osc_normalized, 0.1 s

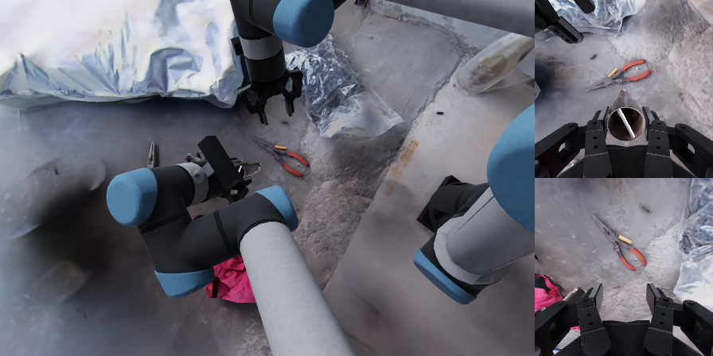R 481 -153 171, -44 27 -86, -52 -86 0, 50. L 464 2 166, -18 -51 -84, -94 33 0, 36. Camera 334 71 860, 11 -14 -98, -79 -61 0

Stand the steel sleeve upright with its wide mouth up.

[0.011, -0.044, -0.021, -0.027, -0.105, 0.201, -0.17, 0.000, 0.003, -0.032, 0.131, -0.071, -0.095, 1.00]
